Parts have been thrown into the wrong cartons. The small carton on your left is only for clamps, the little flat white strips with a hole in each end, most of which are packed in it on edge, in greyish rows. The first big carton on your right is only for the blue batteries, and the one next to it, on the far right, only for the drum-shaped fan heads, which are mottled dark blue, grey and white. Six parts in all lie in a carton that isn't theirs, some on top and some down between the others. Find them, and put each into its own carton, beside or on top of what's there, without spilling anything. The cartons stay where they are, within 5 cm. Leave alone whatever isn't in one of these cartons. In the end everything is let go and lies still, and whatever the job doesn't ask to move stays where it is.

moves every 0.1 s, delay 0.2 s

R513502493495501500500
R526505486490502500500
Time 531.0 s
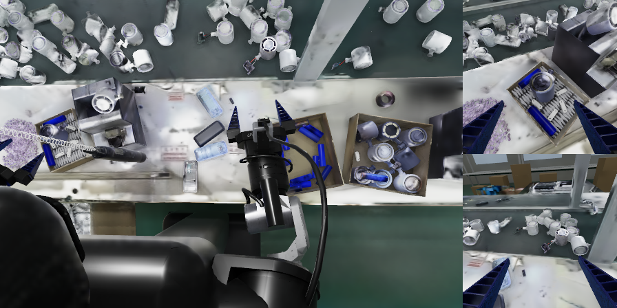C583 R505675303485524596599502515104e525628173 L348679276531559575593499462103e333584184

R533505483488502499481
R532504482488502499481
R532504483488502499489
R531504483488503499500
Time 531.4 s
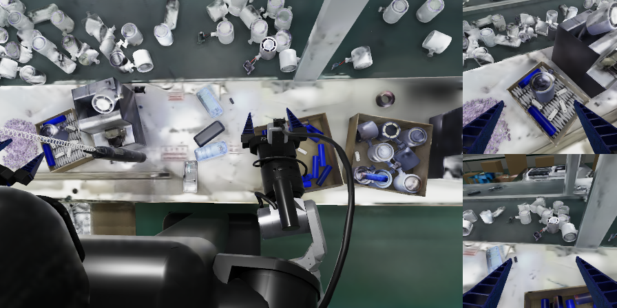C583 R517678297488540591599504511086e532623171 L348679276531559575593499462103e333584184

R532504483488503499500
R531504483488502500500
R532504483488502499500
R532505483488502499500
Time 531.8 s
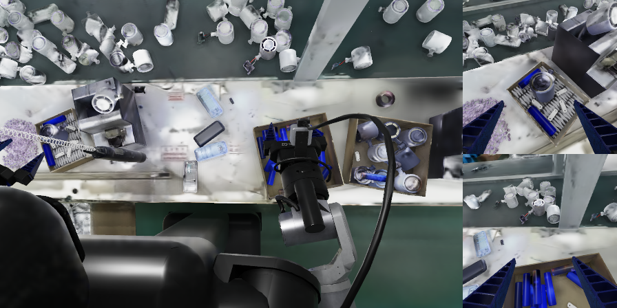C583 R530680289491555583600505507085e543614171 L348679276531559575593499462103e333584184

R532505483488502499500
R533505482488502499500
R533506482488503499500
R534506482488503499500
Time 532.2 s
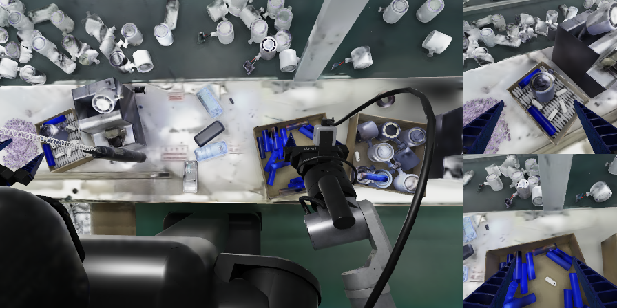C583 R541682283494567574600506503085e554605173 L348679276531559575593499462103e333584184

R534506482488502499500
R534506481487502499500
R533506481487503499500
R534506482488503499500
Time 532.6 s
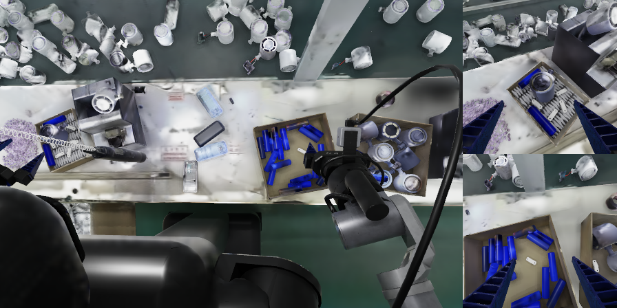C583 R555684275496581559600506499085e564591180 L348679276531559575593499462103e333584184

R535506481488502499500
R535505482488502499500
R534505482488502499500
R534506482488502498500
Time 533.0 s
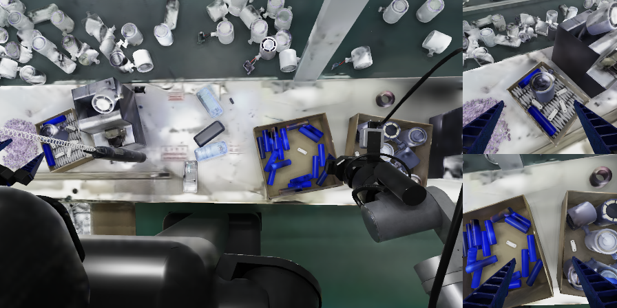C583 R568687267498590544600505494085e571579189 L348679276531559575593499462103e333584184

R532506483488503498500
R521504488492502499500
R517502492494501500500
R516503490494501500500
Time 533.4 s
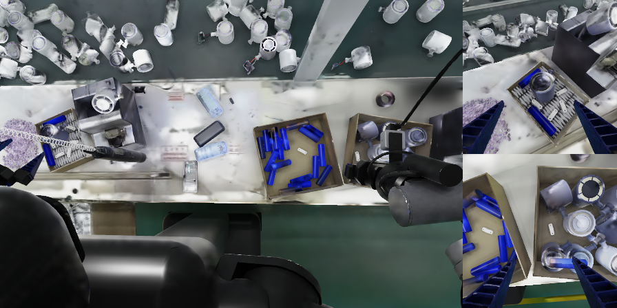C583 R579688262501595530600502491085e573572197 L348679276531559575593499462103e333584184

R517503492495501499500
R512503493495501500500
R510501495496501500500
R509501496497501499500
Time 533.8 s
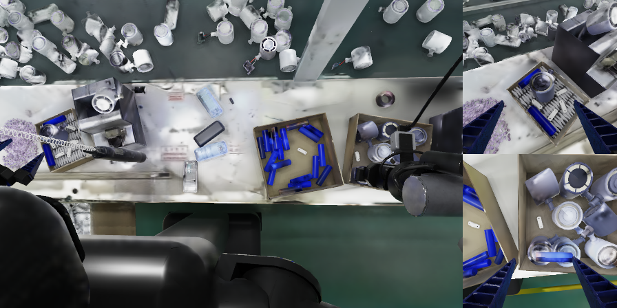C583 R585690258501597523599502490085e574572200 L348679276531559575593499462103e333584184

R508501495
R507501496498500500500
R507501496497501500500
R506502497497501500500
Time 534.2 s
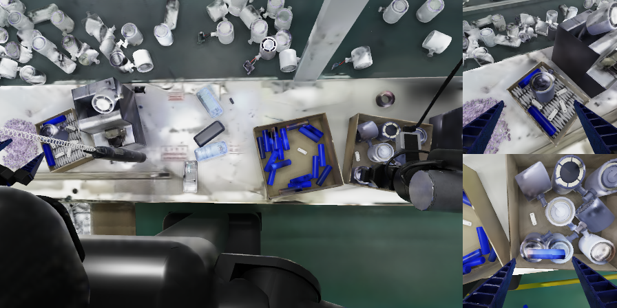C583 R588690256502598519599501489085e574572202 L348679276531559575593499462103e333584184

R504501498
R502500499
hold
hold
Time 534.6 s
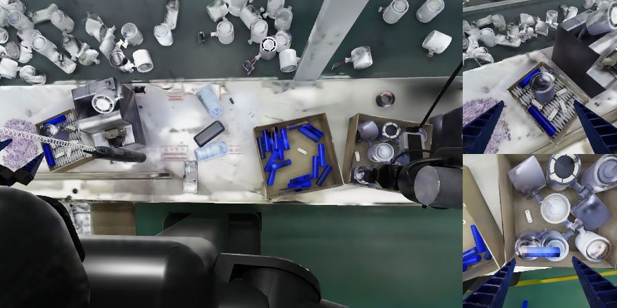C583 R589690256502599517599500488085e574574202 L348679276531559575593499462103e333584184

R498510496500502500500
R495519493500504500500
R495521495500503500500
R498517500
R500513501
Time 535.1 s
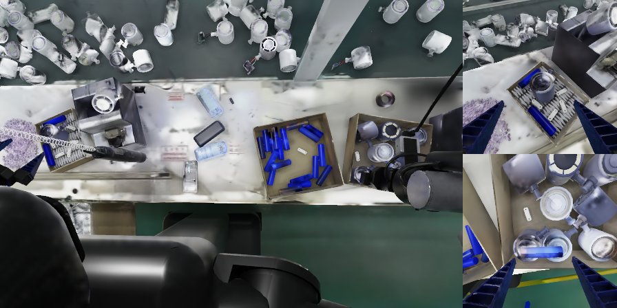C583 R588696254503599517599500485085e574577202 L348679276531559575593499462103e333584184

R500510500
R500506500500500500460
R500502500500500500460
R500500500500500500460
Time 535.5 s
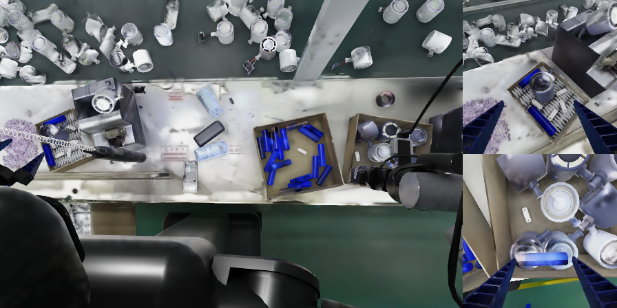C583 R588700254503598517599500484072e574581202 L348679276531559575593499462103e333584184

R500500500500500500460
R500500500500500500460
R500500500500500500460
R500489500
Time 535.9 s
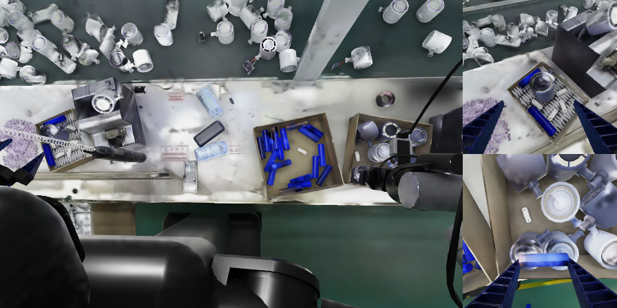C583 R588700254503598517599500484068e574581202 L348679276531559575593499462103e333584184

R500478500
R486471503499494500490
R472470504497488499490
R461471506497484499490
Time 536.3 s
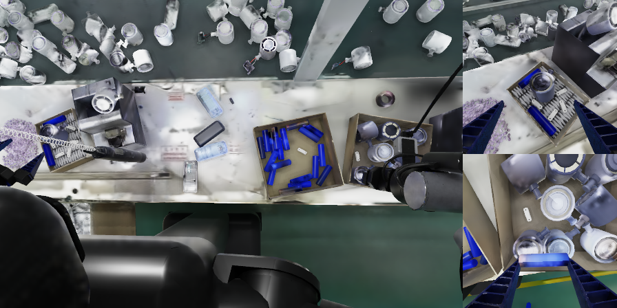C583 R587694254503599517599500486068e574576202 L348679276531559575593499462103e333584184

R458472505497483500490
R474484502498490500490
R492494502
hold
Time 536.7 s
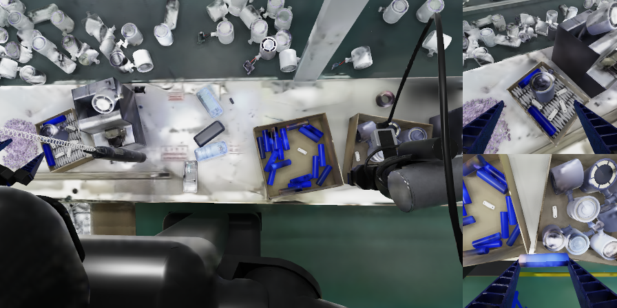C583 R573682256501599513600498507068e574565205 L348679276531559575593499462103e333584184

hold
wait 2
R487504500499495500490
R475507501498490500490
R466509501497487500490
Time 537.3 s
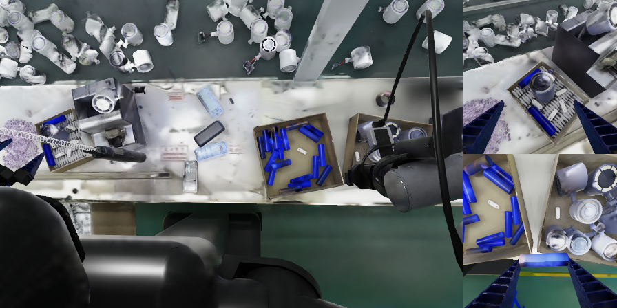C583 R572683256501599512600498509068e574564208 L348679276531559575593499462103e333584184

R469509500497487500490
R480505498497491500490
R483504501498494500490
R475506503498490500490
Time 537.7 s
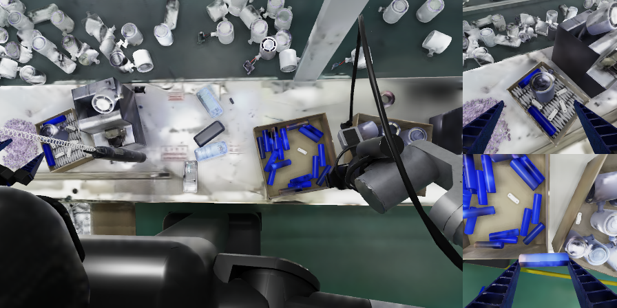C583 R561686256500600509597498524068e574563216 L348679276531559575593499462103e333584184

R465509503498486500490
R469508503498488500490
R469508503498488500490
R467509503498486500490
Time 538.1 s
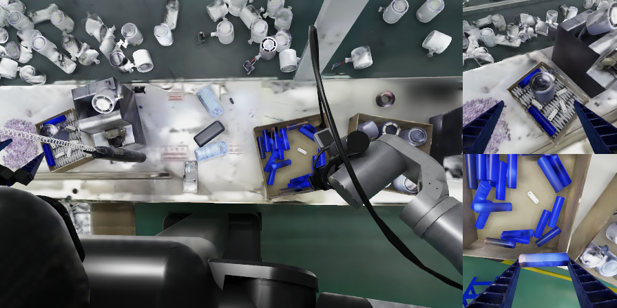C583 R550689256500600505592498540068e575578213 L348679276531559575593499462103e333584184

R469507502498488501490
R471510502498489500490
R469514502497487499490
R474512501497489500490
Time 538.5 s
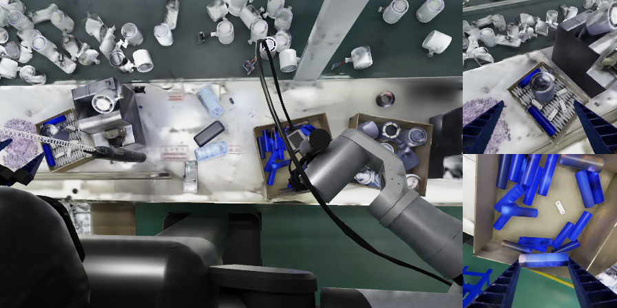C583 R539693257500600501584499555068e573591215 L348679276531559575593499462103e333584184

R488520502499496500490
R498531501
R499531498
R500526499
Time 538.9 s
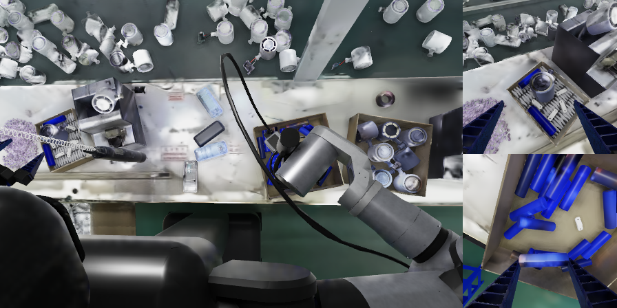C583 R532701257500600499578500562068e569603218 L348679276531559575593499462103e333584184

R500525500
R501520499
R501514499
R501507500500500500514
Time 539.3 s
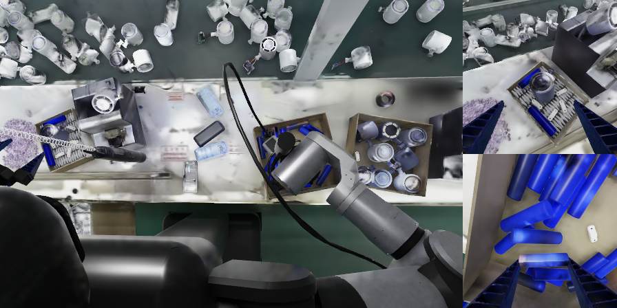C583 R532711257500600499579500562068e566609217 L348679276531559575593499462103e333584184

R500502500500499500512
R500500501500499500510
hold
hold
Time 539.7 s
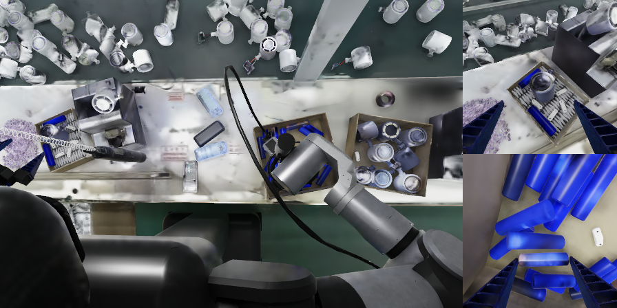C583 R532712257500600499578500562078e565610217 L348679276531559575593499462103e333584184

hold
R500489500
R500476500
R502468507501498500500
R504467510500496499500
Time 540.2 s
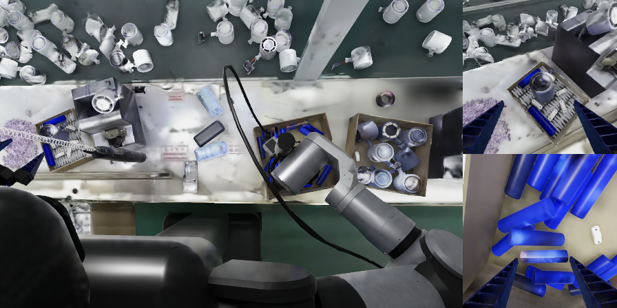C583 R532708257500600498578501562078e566608218 L348679276531559575593499462103e333584184

R507481518498490497460
R508497524497485496460
R509506524497486496460
R508507520498488497476
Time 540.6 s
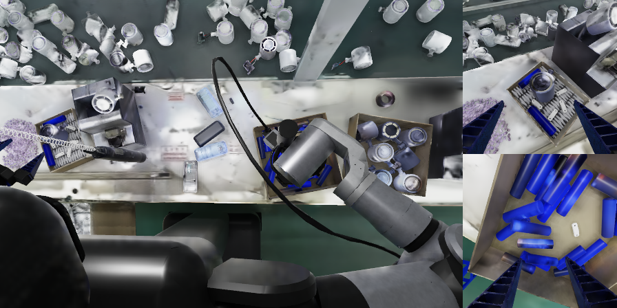C583 R534700262503600497571500571056e568604222 L348679276531559575593499462103e333584184

R507507516498491497488
R504504509499495498500
R503503508499496499500
R504503508499495499500
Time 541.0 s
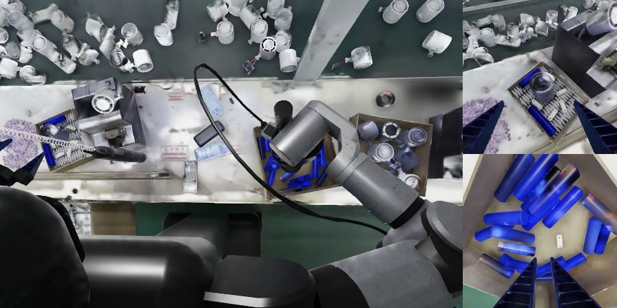C583 R537703269509599494558500581022e565608229 L348679276531559575593499462103e333584184

R503503509499495499500
R503503507499496499500
R503503507499496498500
R503503507499496498500
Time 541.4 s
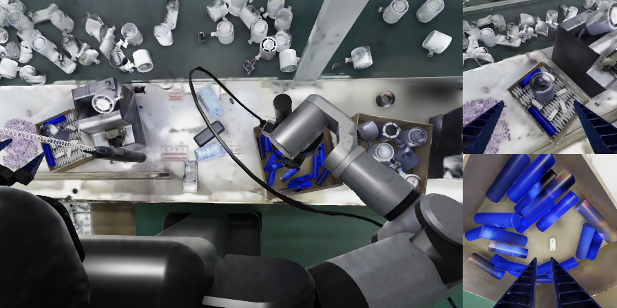C583 R539704272510599493553500585022e563609232 L348679276531559575593499462103e333584184

R502502507499496499500
R502501505
R501501502
hold
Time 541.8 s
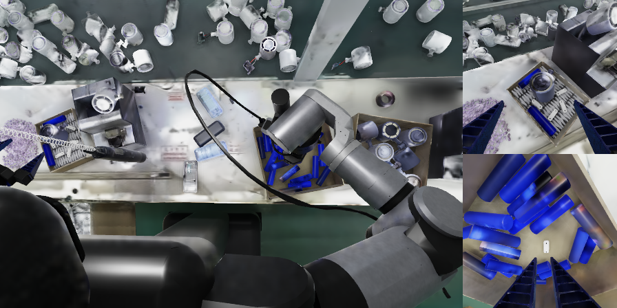C583 R540705275513599493548500588022e562609234 L348679276531559575593499462103e333584184

hold
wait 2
R500503500
R500506500
R501508500
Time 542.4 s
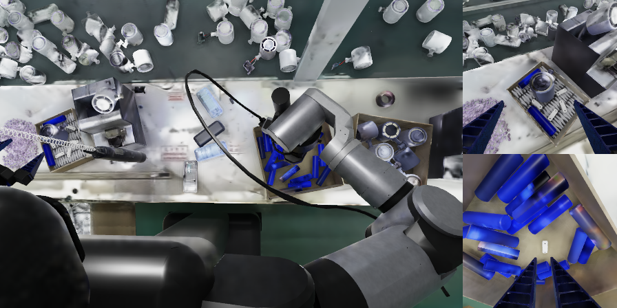C583 R540705275512599493548501588022e562610234 L348679276531559575593499462103e333584184

R502508500
R502507500
R502507500
R501508499
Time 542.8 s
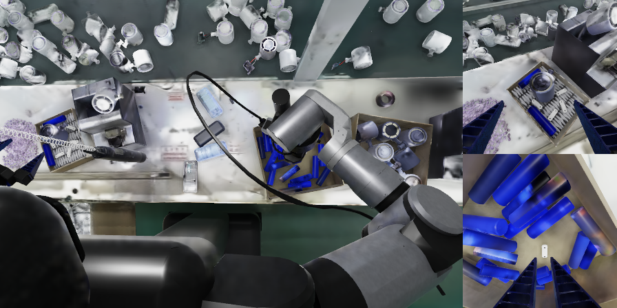C583 R540708275512599493548500588022e561611234 L348679276531559575593499462103e333584184

R502508499
R502508499
R502508500501501500500
R501506500
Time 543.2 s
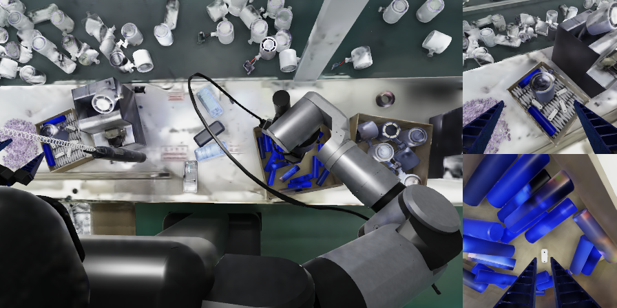C583 R541711275512599493548500588022e560612234 L348679276531559575593499462103e333584184

R501504499
R501503500
R500503499
R500503499
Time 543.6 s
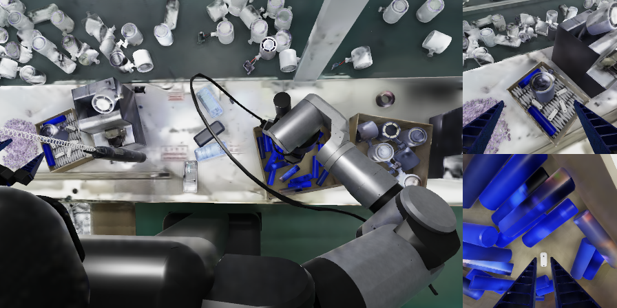C583 R541713275512599493549500587022e560613233 L348679276531559575593499462103e333584184

R500503499
R501503500
R500500500
hold
R500499500
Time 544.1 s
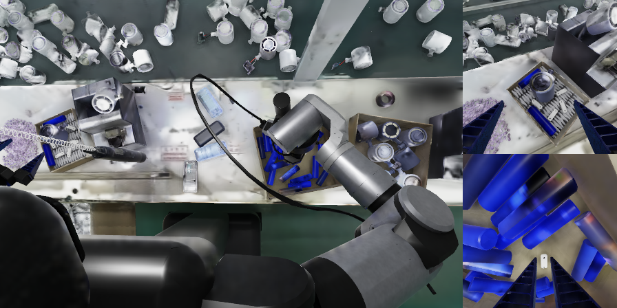C583 R541713275512599493549500587022e559614233 L348679276531559575593499462103e333584184

hold
R500500500500500500478
R501500500500500500478
R501500500500500500490
R501500500500500500493
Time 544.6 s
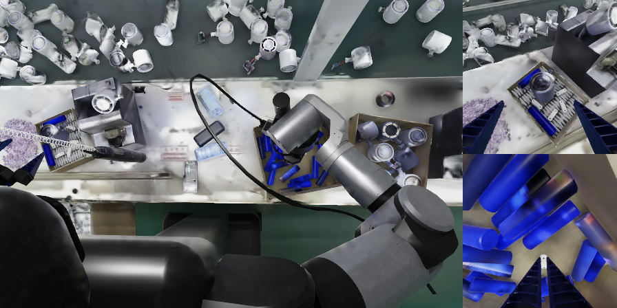C583 R540713275512599493549500587009e559613233 L348679276531559575593499462103e333584184

R500500500500500500493
R500500500500500500493
R500486500
R500473500
R499457502
R498448501
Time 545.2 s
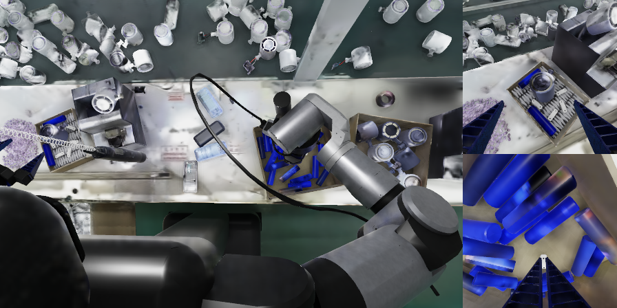C583 R541708275512599493549500587008e561611234 L348679276531559575593499462103e333584184

R483450508
R468457513
R457462515
R455465516e484495536
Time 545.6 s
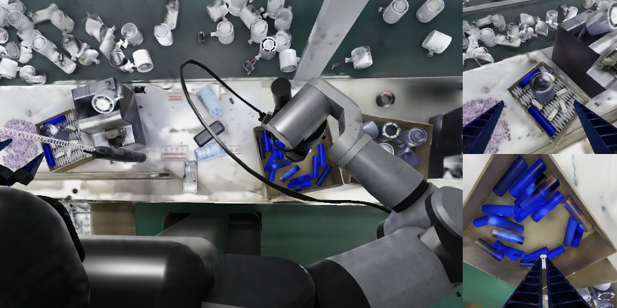C583 R537691276513599492550501587008e564604236 L348679276531559575593499462103e333584184

R472480511e491492525
R492493505
hold
hold
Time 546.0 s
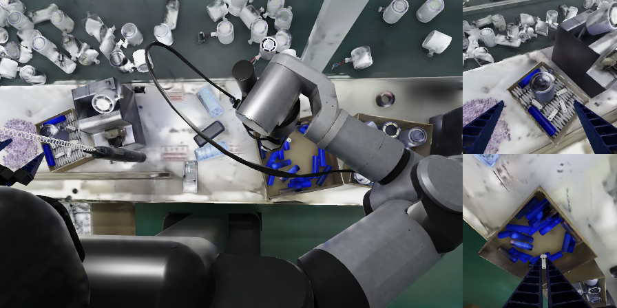C583 R524680280512599493549500587008e560604246 L348679276531559575593499462103e333584184

hold
R491494503499503504493 L504494506497496502460
R483488505498506508493 L508488512494491503460
R476482511498508512493e502485509 L517479519492489504460
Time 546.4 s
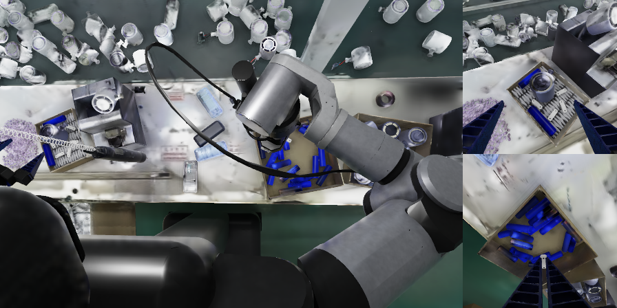C583 R522680280510599492550502587008e560603246 L347679277528561574594499465090e333582185

R471480513498509514493e502482510 L519477521490487505460
R473478515498510514493 L522475522491487505468
R471478513498511515493 L523475521491486506483
R471478513498511515493 L524475521491486506500
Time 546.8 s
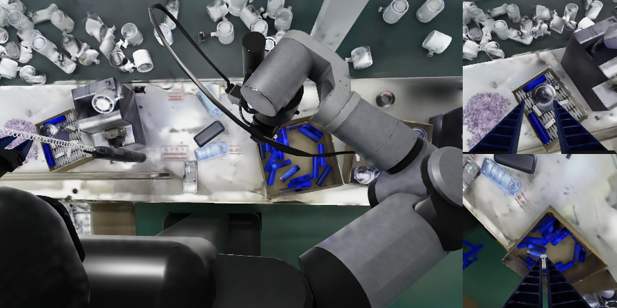C583 R511672283489599487558516579008e560599249 L352671284509573568599503485030e330577192

R470479512498510515493e500494504 L526474520491487505500
R471479513497510515493e500494504 L524475518490487506500
R473479513497510514493 L524474519491487506500
R468477514497511515493 L529470519492492502500e508534556
